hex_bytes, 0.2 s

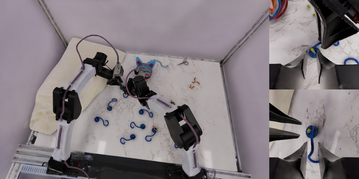R -48 825 405, -50 57 65, 81 56 14, 22. L -77 798 434, 84 53 -11, -13 0 -99, 19. Camera 864, 1 90 44, 100 -1 0

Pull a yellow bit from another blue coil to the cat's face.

7F280480E7FE7FB7F9C017E980080F7FC7F77F2C60
